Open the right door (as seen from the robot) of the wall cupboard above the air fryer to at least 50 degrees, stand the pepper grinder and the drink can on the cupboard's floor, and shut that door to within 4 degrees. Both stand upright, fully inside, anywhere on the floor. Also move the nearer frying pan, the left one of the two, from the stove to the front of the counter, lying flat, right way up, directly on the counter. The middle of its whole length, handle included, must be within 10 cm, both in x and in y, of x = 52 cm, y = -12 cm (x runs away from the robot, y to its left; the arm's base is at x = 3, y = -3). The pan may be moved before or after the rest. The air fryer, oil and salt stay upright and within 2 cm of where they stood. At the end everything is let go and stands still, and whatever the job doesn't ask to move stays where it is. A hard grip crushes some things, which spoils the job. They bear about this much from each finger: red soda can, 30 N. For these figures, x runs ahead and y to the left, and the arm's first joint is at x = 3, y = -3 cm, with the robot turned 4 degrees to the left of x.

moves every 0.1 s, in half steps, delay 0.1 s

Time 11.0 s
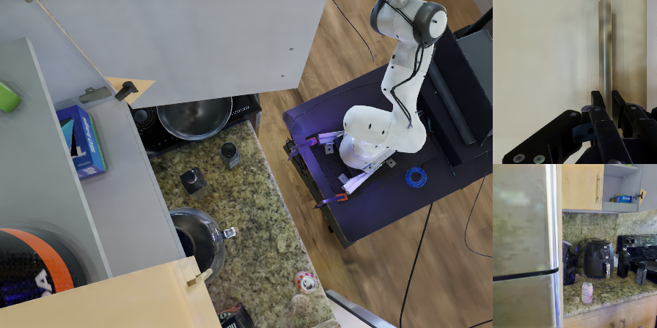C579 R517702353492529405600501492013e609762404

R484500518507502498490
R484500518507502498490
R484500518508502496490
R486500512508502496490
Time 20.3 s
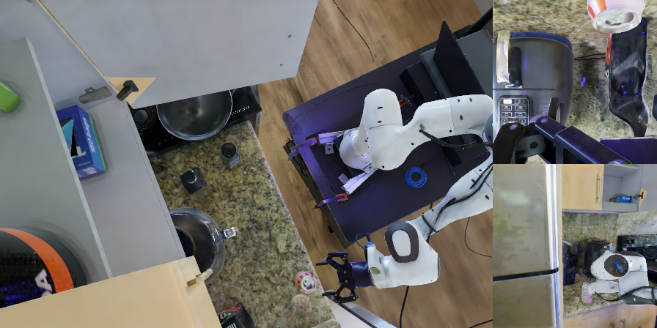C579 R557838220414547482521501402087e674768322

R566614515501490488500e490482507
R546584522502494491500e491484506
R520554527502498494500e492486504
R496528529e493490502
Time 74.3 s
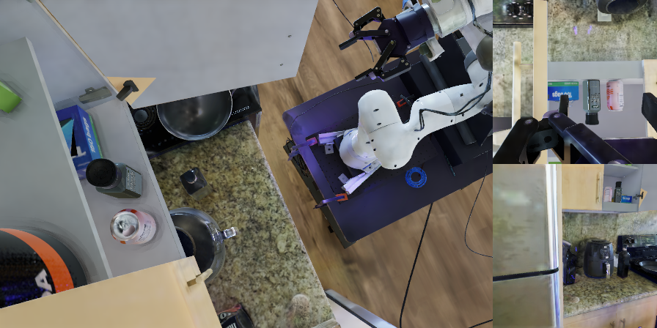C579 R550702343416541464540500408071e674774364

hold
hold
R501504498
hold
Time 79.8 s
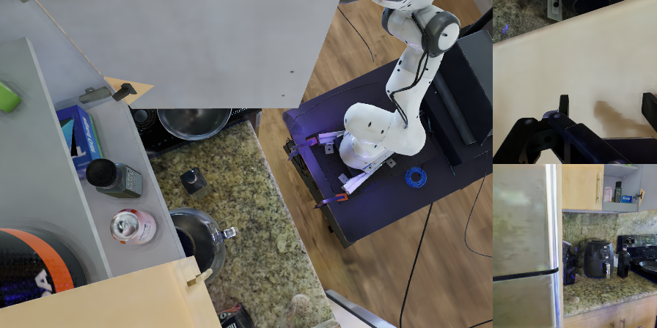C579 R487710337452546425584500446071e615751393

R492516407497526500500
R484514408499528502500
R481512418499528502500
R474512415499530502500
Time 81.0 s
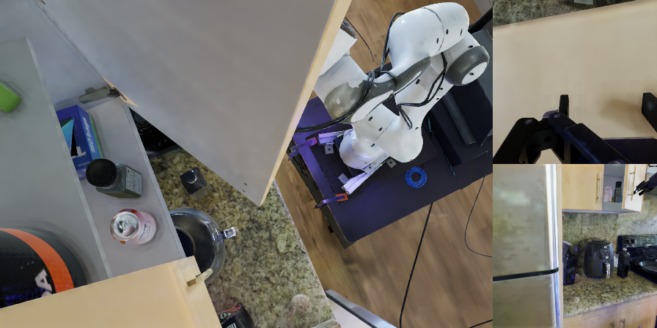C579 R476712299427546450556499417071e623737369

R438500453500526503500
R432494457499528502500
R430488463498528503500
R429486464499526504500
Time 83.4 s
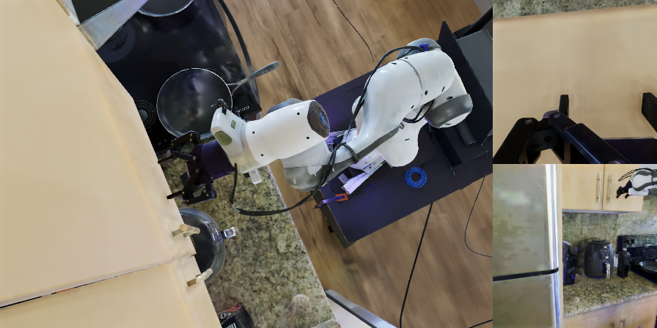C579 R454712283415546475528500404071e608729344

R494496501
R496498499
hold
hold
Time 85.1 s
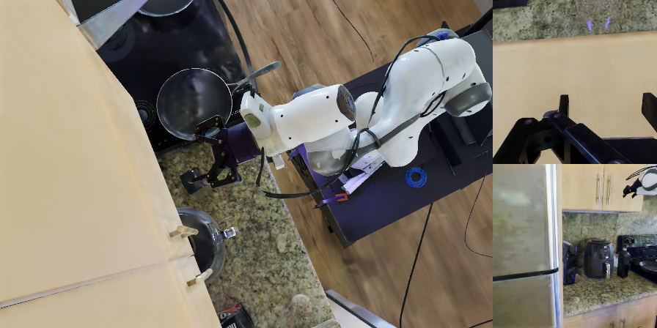C579 R467714291414545476527500404071e622732352

R518508506
R515502506
R509500504
hold
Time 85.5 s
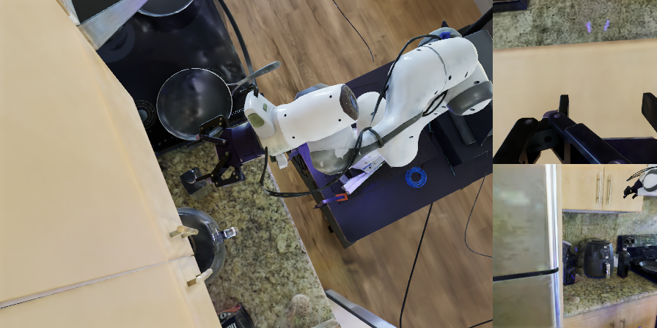C579 R469715292414545476527499404071e624732353

hold
R494500498
R494500498
R494498498
R494498498
R494498498
R494498498
R494498498
R494498498
R492506501498500499500e495498496
R484524508494506495500e495498494
R476554522486514489500e496498489
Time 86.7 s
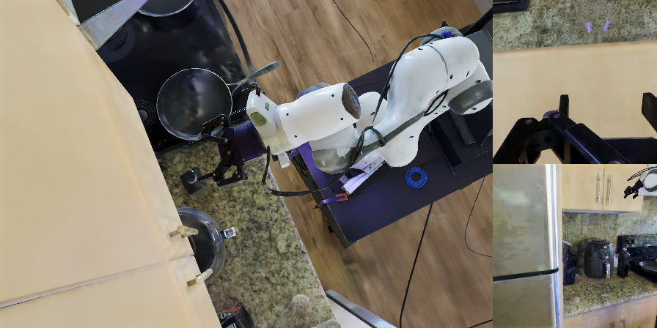C579 R469716293414546476527499404071e624732353

R466592539476522482500e498498486
R461630556466532475500e500498483
R459662574457540470500e503498480
R464688591448550469500e505498476
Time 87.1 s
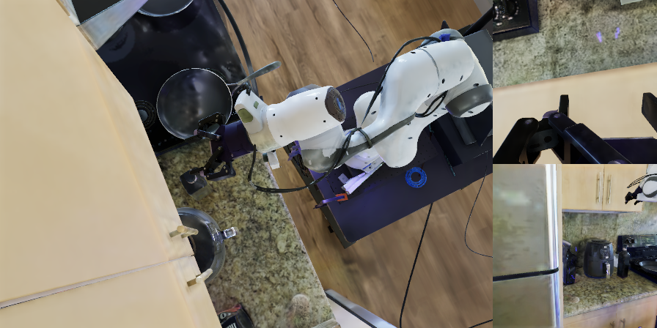C579 R463732301417553483512486402071e623732350

R475710606442558467500e505498474
R490726620436566465500e506498472
R508734629434572465500e506498472
R527738638431578468500e504498471
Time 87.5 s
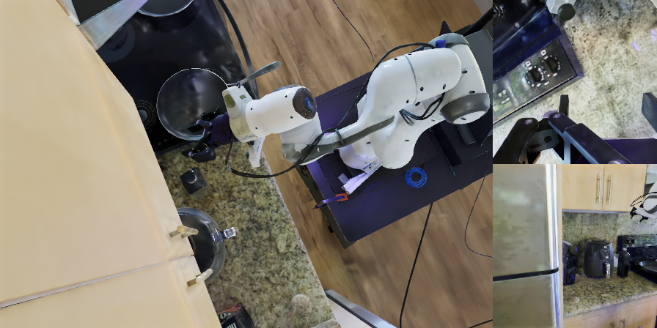C579 R459765319423564493476461411071e623731346

R546736639430584470500e503498472
R567732638432588471500e502498471
R583722630435588474500e500498473
R594706621438588479500e499498474
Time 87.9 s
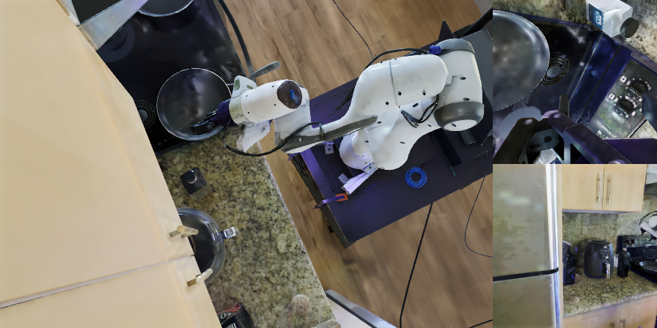C579 R466801342434575502435444448071e622731342

R602688607443586482500e498498479
R606666592449582484500e499500482
R602642574457574488500e498500483
R591614558464562491500e499500484
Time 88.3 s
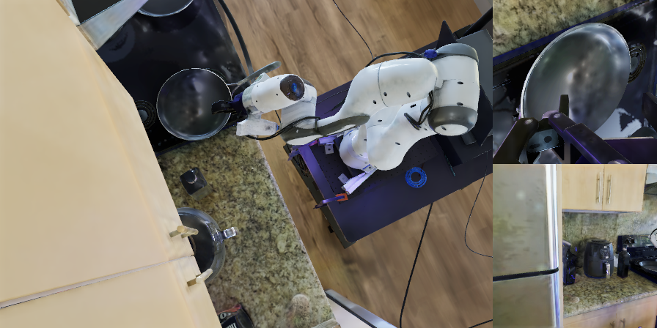C579 R481829359444583508417445493071e620730340

R574586541471550496500e500500487
R550558523480536497500e502500491
R528530509486522499500e502500494
R513514500490512500500
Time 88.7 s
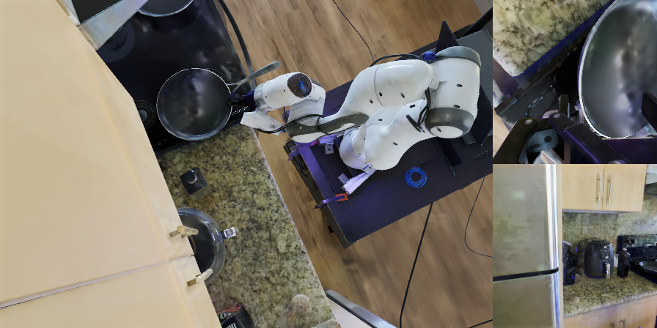C579 R490840365449585510416448516071e620730338

R504504495493508502500
R502502494496506502500
R502502494496504502500
R504504495496504502500
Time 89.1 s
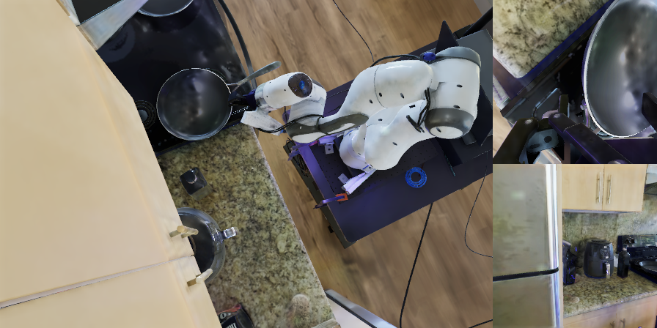C579 R490840365449585510417448518071e620730338

R505504496
R504502498
hold
hold
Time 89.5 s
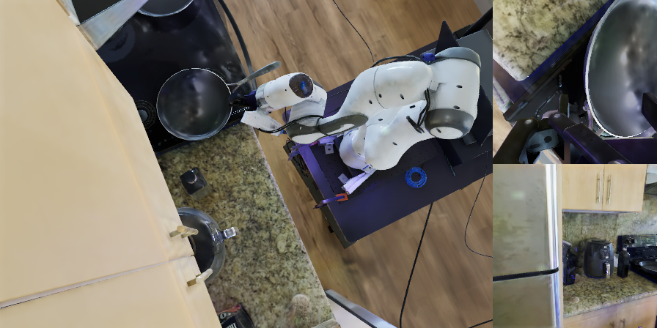C579 R491841365448585509417448520071e620730338

hold
hold
R489524502503500500468
R478550506504500501468
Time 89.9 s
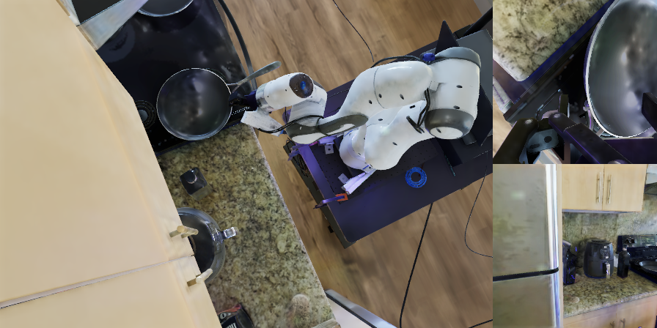C579 R491841365448585510417447520071e618730338

R466576512506500499468
R461590516505500496483
R458588519
R462564514
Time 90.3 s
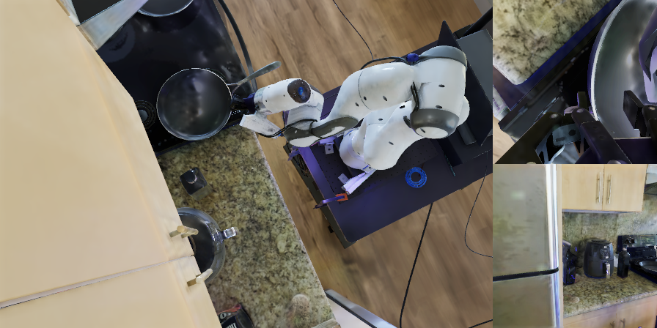C579 R488850366447584512418446518040e608729339

R460548513
R463536510
R466530509
R471526508
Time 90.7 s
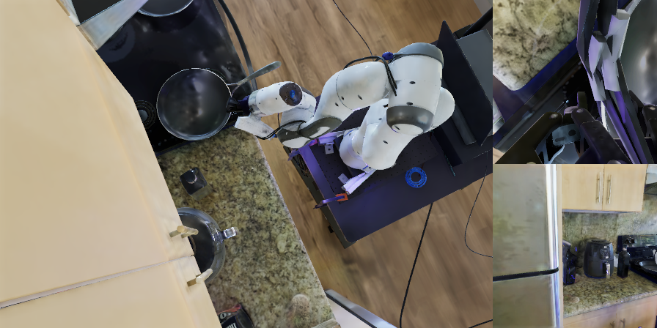C579 R485856367448585512417447518040e597730340

R474524508
R475522506
R475522506
R476522505
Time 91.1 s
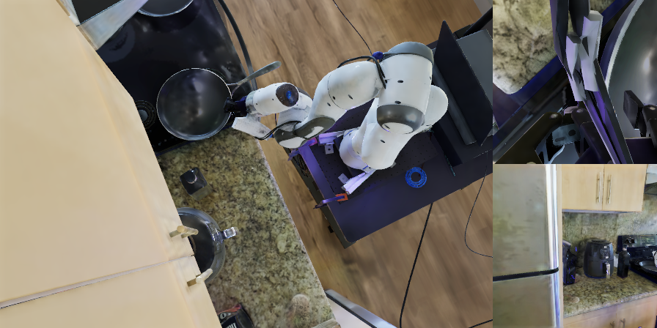C579 R483859367448585512417447518040e592731341

R478522506
R481518506
R482512507
R485508506
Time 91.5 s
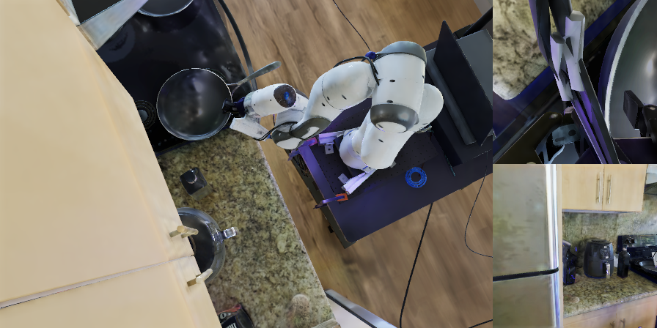C579 R481862367448585512417447519040e589731342

R487504508
R490504507
R490504507
R491504506
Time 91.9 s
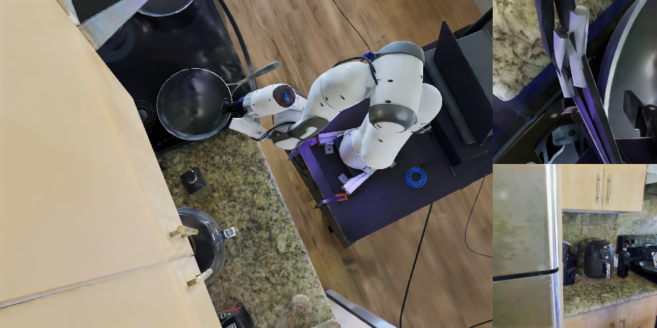C579 R481862367448585512417447519040e588731342

R492504504
R496504502
hold
hold
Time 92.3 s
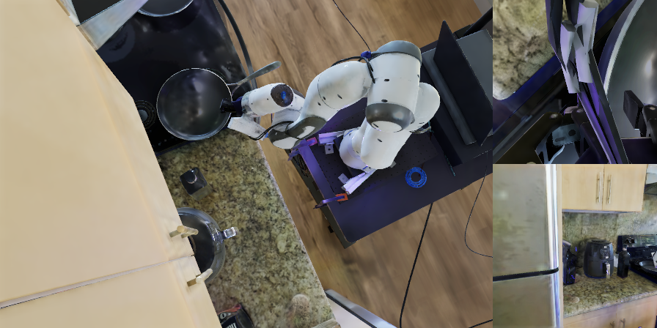C579 R480862368448585512417447518040e586732343

hold
hold
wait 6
R503498500500500500460
R503498500500500500460
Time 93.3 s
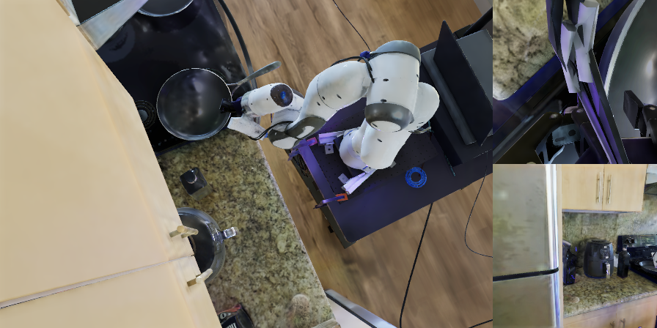C579 R480863368449585512417447518040e586732343

R503498500500500500461
R503498500500500500474
R503498500500500500490
hold
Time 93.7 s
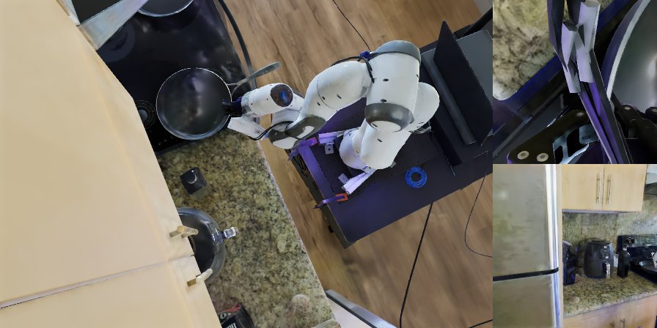C579 R480863368449585512417447518004e586732343

hold
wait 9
R500470500500496503496
R500442500500494503496
R498420499499492504496
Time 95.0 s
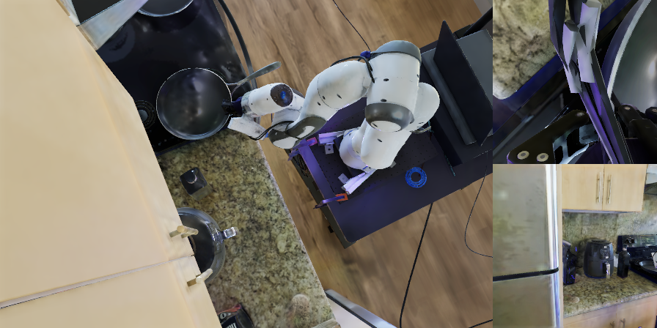C579 R480862369450586512416448516004e588731343

R493402492497490508496
R489412484497490510496
R485430484499490512495
R486450489500494510495
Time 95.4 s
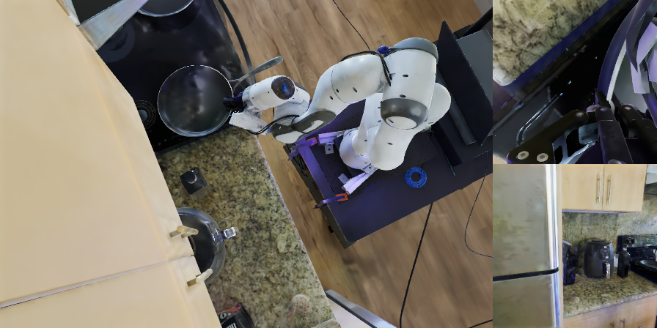C579 R482854369450586509416449516004e596730344

R484466495501494508495
R480470500502496507495
R476468502503496510495
R476468502503496510495
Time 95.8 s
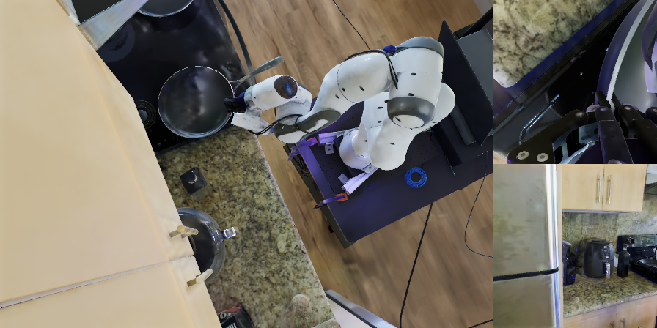C579 R482854368449586508415449515004e599730344

R479470502503496510495
R483480502502498507495
R490490503
R496500502
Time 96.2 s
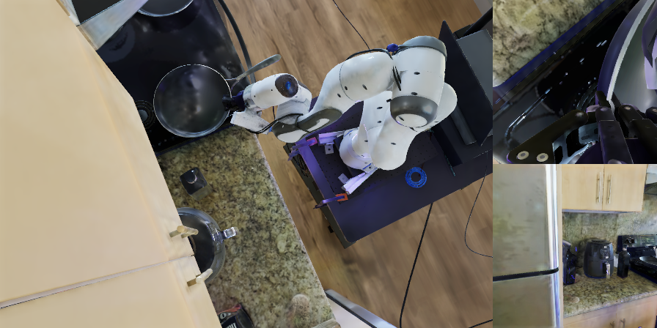C579 R480850368446584508417446513004e600730345

R499504502
R500506500
R500506500
R500506500
R499506502
R500506503
R500506503
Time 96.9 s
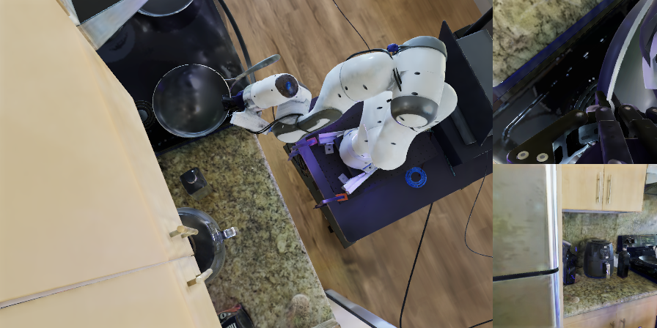C579 R480849368446584508417445513004e600730345

R501506506
R499506504
R500506503
R500504500
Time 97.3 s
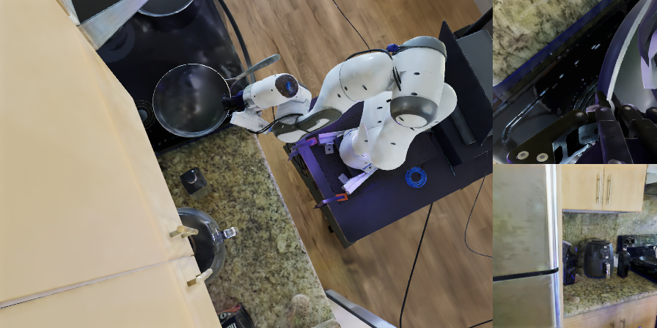C579 R480850368446584509417445513004e600730345

hold
hold
hold
hold
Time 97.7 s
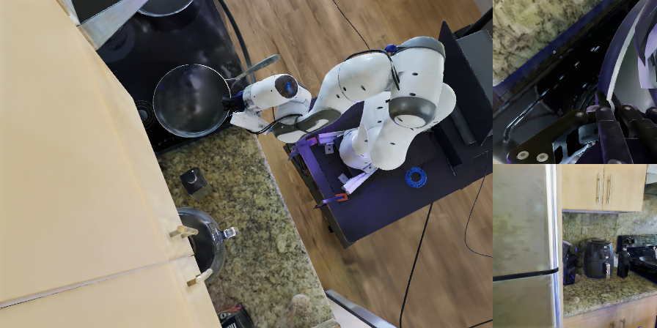C579 R480850368446584509417445512004e600730345

hold
R514498498498490499495
R528498496498480499495
R548496489498462499495
R567492478497452500495
R579488464493444500495
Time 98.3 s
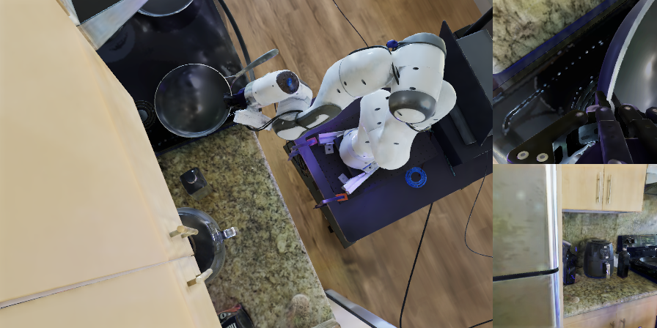C579 R483851372446584506416446501004e603730350

R586486452490440500495
R586484445487436500495
R583480442486434502495
R576480439485434504495
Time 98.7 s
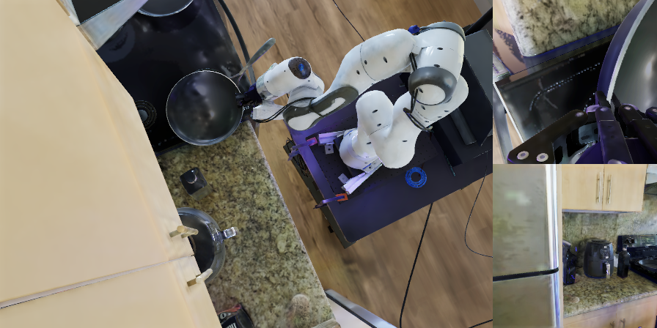C579 R494852371449586493417449478004e618734360

R570480437486434505495
R563482432485434506495
R559486432486434505495
R556490429486434505495
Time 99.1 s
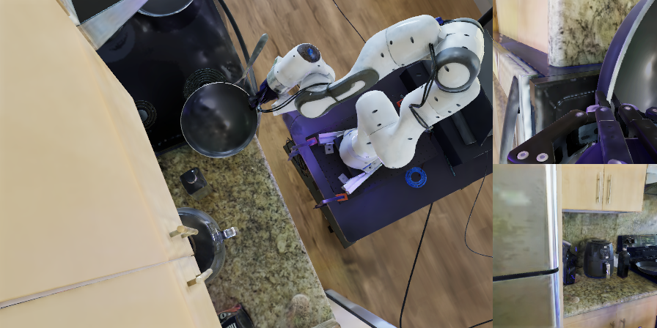C579 R505852368455587478426450456004e633740369

R551492428486436505495
R545494424486436505495
R539496422485434504495
R531500416485434504495
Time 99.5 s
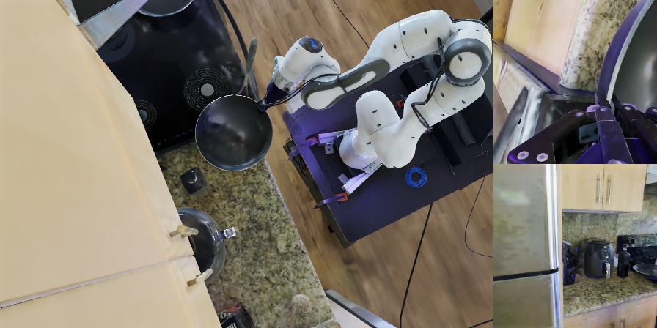C579 R513854364463587466441450437004e640746374

R523504412486434502495
R511510406486434502495
R504516401486434499495e451540588
R496522395487434498495e427534590
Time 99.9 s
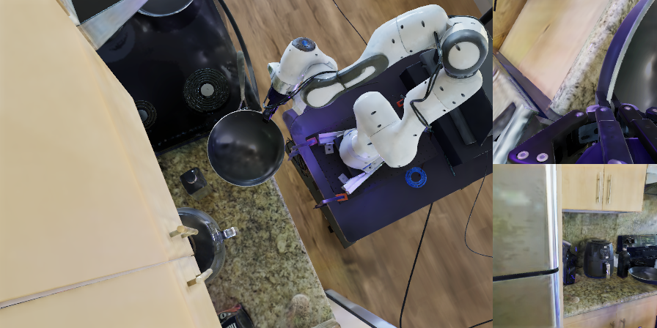C579 R515858356474586457461450423004e637749382

R493528392485434496495
R489532394485434496495
R488536399486434495495
R483538412490438493495
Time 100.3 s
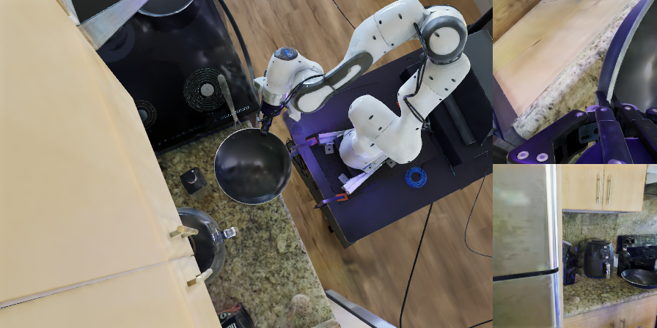C579 R513863345485586450482448416004e626751390

R481538426493444492495
R486528445494456491495
R490528460496464492495
R496526472496470492495
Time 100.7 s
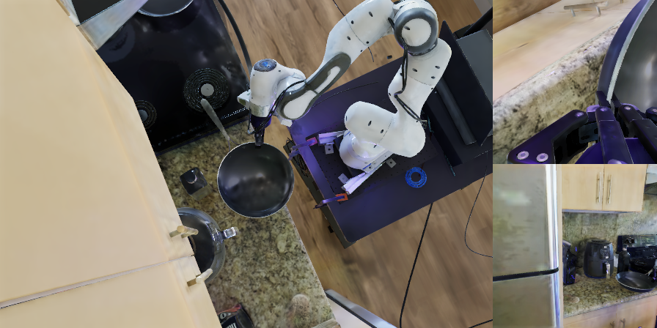C579 R508869336498585447503447415004e610754397

R500524477496474492495
R504522478497476490495
R510514477497480490495
R512512477497484490495
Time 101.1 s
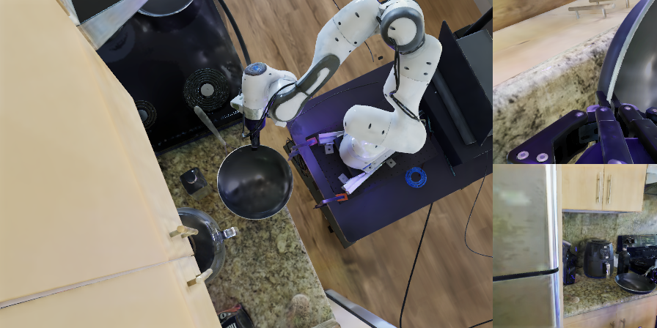C579 R505872335501585448509448415004e603755398

R516514479496486492495
R519518482498486493495
R519520482498488493495
R516516479498488493495
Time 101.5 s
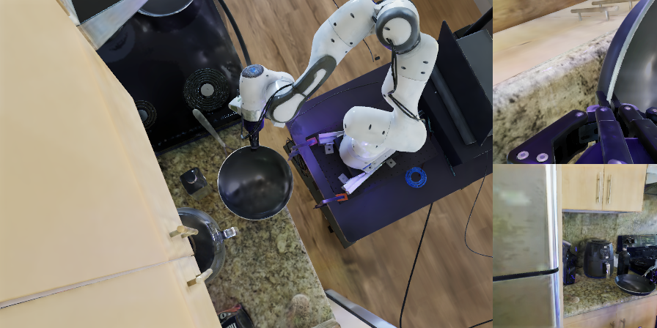C579 R505874335503585448510448415004e601756398

R512510477498490493495
R511504478496490495495
R511502478496492495495
R512502481496492495495
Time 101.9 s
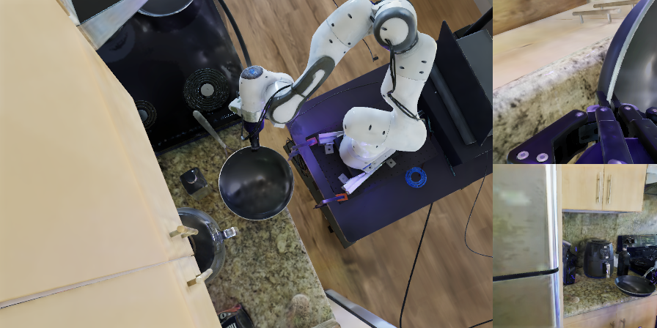C579 R505875335504586448510448415004e599756398

R512502481496492495495
R512502481496492495495
R511500486496494495495
R510498490498496493495
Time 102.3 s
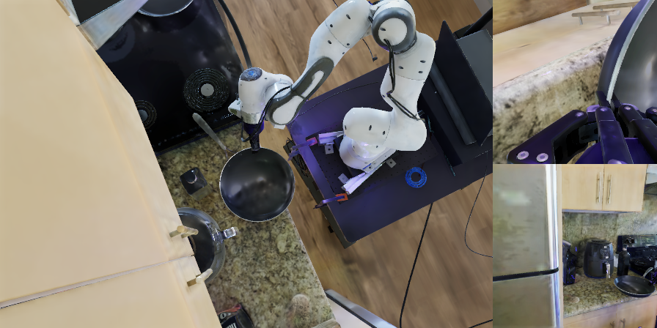C579 R506876333506585448513448416004e598756398

R507498498
R502496501
R499498504
hold
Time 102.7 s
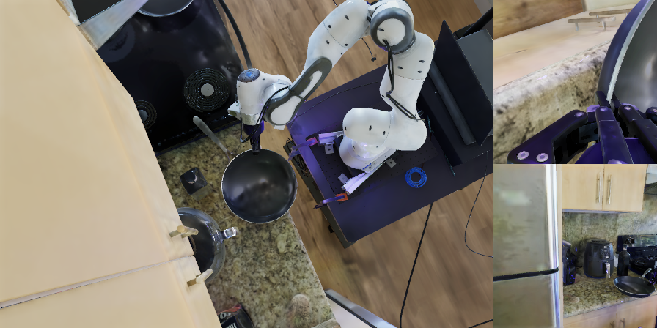C579 R507876332508585447512447416004e597756398

hold
hold
hold
R503500500500500500527
R501500498500500500527
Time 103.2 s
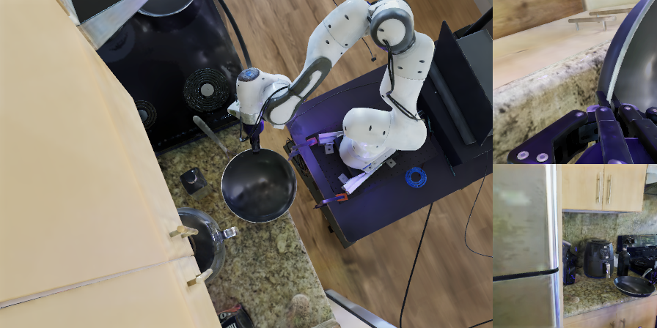C579 R507876333508585447512447416004e597756398

R501500498500500500527
R503502500500500500517
R506504502503500500505
R508506503
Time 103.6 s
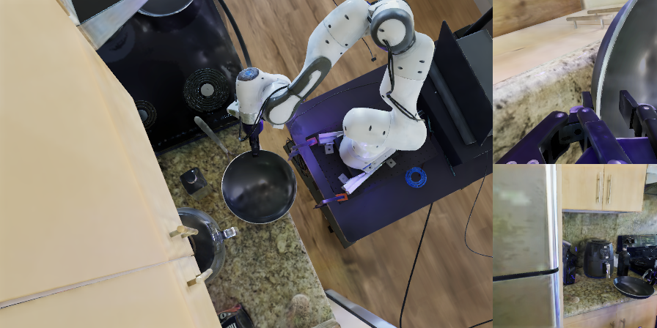C579 R506875332508584447512446417031e597756398

R508506503
R508506503
R508506503
R508506503
R505506504
R504506505
R502504504
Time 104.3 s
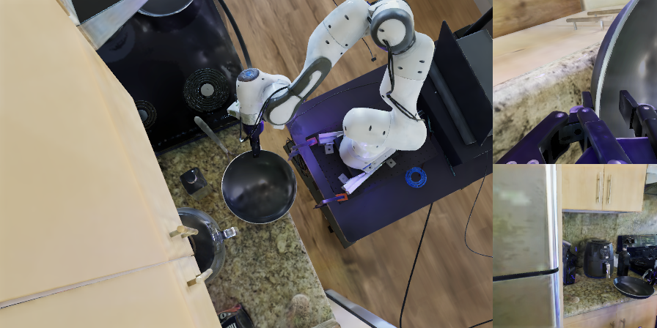C579 R507875332508584447513446417031e597756398

R502504504
R500478517
R496452529
R495414536
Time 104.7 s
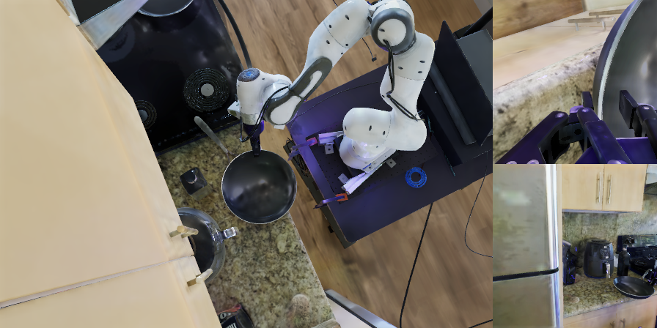C579 R507874333508585448512447416031e600755397

R492382537
R489372524
R490372507494500501500
R491390496492500501500
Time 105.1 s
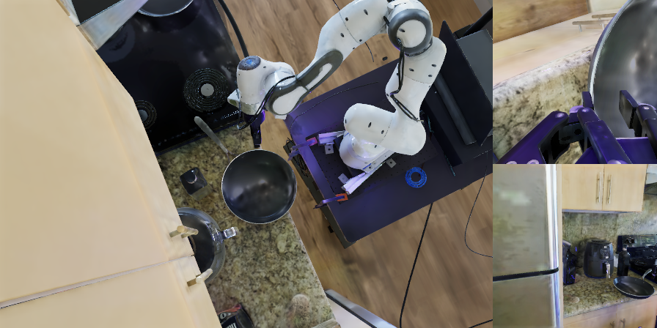C579 R507862339508587451513450414031e607753396

R492402487490500500500
R492428484488502499500
R493448482486502499500
R494462481486500499500
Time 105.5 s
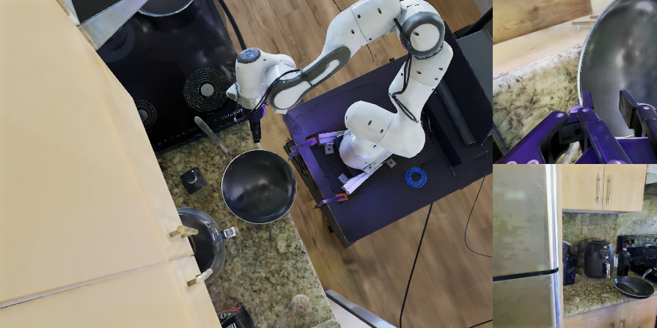C579 R507852341508588453512452413031e612751393

R496468479484500501500
R496470479484500501500
R496470479486500502500
R495472484489500502500
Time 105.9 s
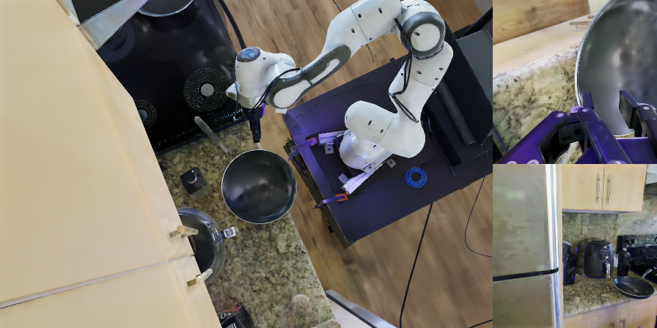C579 R507850340508587451511451414031e612751394

R497480488492498501500
R498488493
R498496496
hold
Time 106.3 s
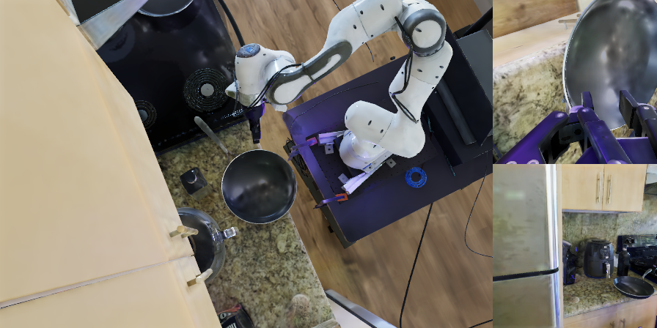C579 R506847339508584447512446416031e614753396

R498506499
R500506500
R500506500
R500506500
R499506502
R499506502
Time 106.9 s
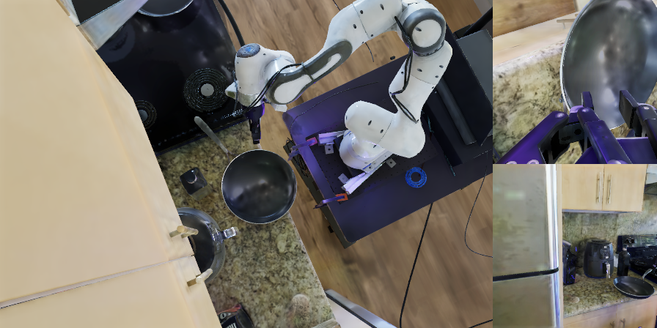C579 R506847338508584447513446417031e614754396

R499506504
R499506504
R498506506
R498506506
R498506506
R499504504
